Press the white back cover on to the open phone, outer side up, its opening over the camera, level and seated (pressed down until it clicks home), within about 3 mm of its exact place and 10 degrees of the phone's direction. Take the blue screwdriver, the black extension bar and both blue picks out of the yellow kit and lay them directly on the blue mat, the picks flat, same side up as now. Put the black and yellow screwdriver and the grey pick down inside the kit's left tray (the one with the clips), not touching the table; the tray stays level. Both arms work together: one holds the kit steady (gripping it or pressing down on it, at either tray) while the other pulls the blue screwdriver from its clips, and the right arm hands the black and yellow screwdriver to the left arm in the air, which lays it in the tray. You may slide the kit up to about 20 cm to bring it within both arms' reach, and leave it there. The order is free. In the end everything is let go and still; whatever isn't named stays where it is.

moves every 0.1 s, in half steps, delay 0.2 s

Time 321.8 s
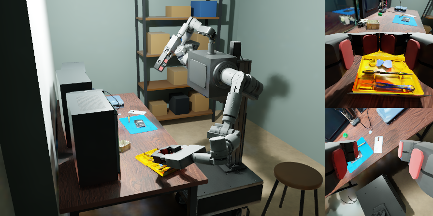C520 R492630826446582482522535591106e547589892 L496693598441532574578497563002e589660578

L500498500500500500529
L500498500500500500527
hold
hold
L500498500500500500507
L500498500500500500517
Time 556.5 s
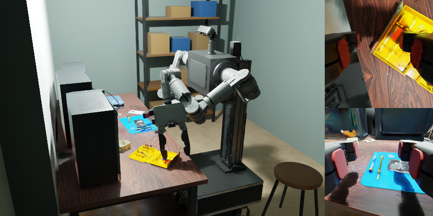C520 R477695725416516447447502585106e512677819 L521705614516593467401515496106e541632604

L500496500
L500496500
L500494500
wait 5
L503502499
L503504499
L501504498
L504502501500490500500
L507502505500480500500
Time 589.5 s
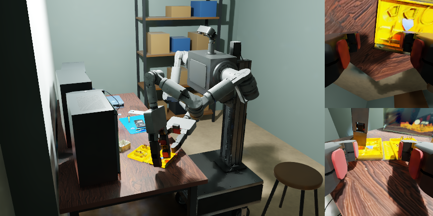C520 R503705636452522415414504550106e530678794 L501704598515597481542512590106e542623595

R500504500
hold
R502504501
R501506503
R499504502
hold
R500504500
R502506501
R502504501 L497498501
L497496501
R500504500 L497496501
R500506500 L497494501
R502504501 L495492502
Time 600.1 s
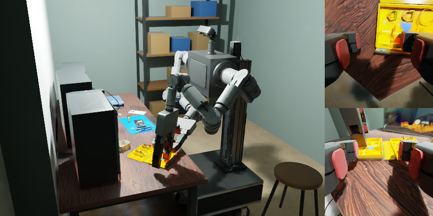C520 R503705636452522415414504550106e530678794 L500706597486599492546514587106e561634574

R500504500
R500504500
R499504502 L503500499500500496500
R499504502 L503498499498500493500
R502506501 L503498499498500495500
R500504500 L503498499496498492500
R499504502 L505498498496498492500
R501504503 L503498497498498495500e488482504
L503498499496498492500e485480505
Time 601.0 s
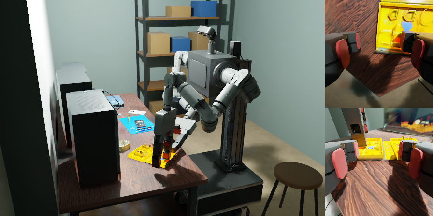C520 R503705636452522415414505550106e530678794 L500705597491599490546513588106e558632576

R500504500 L504496500497498490500
R500504500 L503496499498500493500
R499504502 L503498499498500493500
R499504502 L504498500496498492500
R500504500 L504496500496498494500
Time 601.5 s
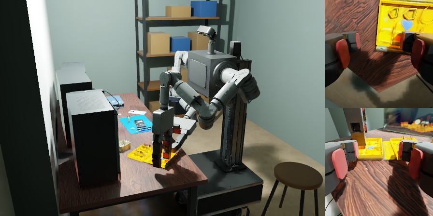C520 R503705636452523415414504550106e530678794 L501705596497599488545512588106e554628579

R500506500 L503500499
R499504502 L501504496
R499504502 L501504498
R500504500 L503504499
R500504500 L502504501
R499504502
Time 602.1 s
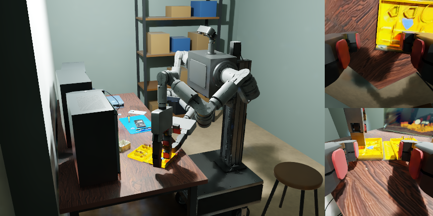C520 R503705636452523415414504550106e530678794 L502705596500599486545513588106e552627581

R501504503 L501502498
R500504500 L501504498
R500504500
R499504502 L502502501
R499504502 L502504501e497510507
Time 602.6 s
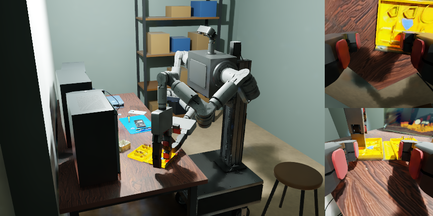C520 R503705636452523415414504550106e530678794 L501705597500599486545513588106e552627581

R499506502 L500504500e497510507
R500504500 L503502499
L503502499
R499504502 L503504499
R499504502 L500500500
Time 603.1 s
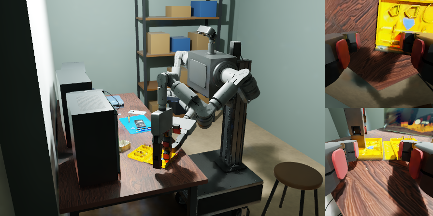C520 R503705636452522415414505550106e530678794 L502706596500599485545513588106e552629581

R500504500 L500500500
R499504502
R499504502 L503498499
R499506502 L502496501
R502504501
hold
R499504502
R499504502
R500504500
R500504500 L497500501
R499504502 L497500503
R499504502 L497500503
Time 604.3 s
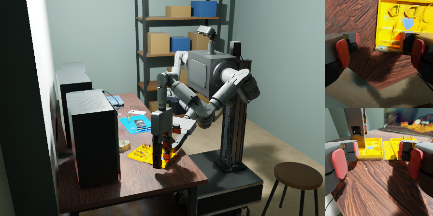C520 R503705636452523415414504550106e530678794 L502706596501599486545512588106e552629582

R500504500 L497500501
R500504500 L496500500
R500504500 L495500502
R499504502 L497500503
R499504502
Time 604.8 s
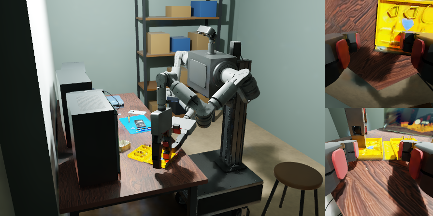C520 R503705636452523415414504550106e530678794 L501706597501599486546512588106e552628582

R500504500
R500504500
R499504502
R499504502
R500504500
R502506501
R502504501
L498498499
R499504502
R499504502 L499498502
R500504500 L499496502
R500504500 L498496499
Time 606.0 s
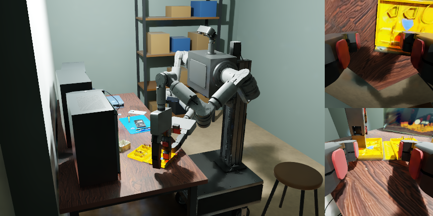C520 R503705636452522415414505550106e530678794 L501706597501599485546512588106e551628583

R502504501 L500496500
R502504501 L500496500
R499504502 L500496500
R499504502
R500504500
R500504500
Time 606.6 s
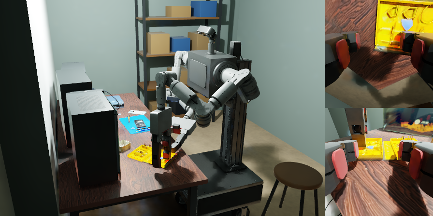C520 R503705636452523415414505550106e530678794 L501706597501599485546512588106e551628583

R502504501
R502504501
R499504502
R500504500
R502504501
R502504501 L500500500502500507500
R500504500 L501500498504500512500
R500504500 L501500498506500513500
R502504501 L503500499506500513500
R502504501 L503500499506498513500
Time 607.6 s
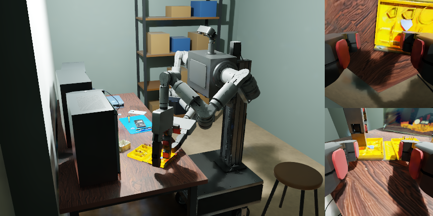C520 R503705636452523415414505551106e530678794 L500705598495599487546513588106e554630580

R500504500 L503502497507498511500
R499504502 L501500498506500513500e540510468
R502504501 L501500498506500513500e542510467
R502504501 L503500499504498508500
R500504500
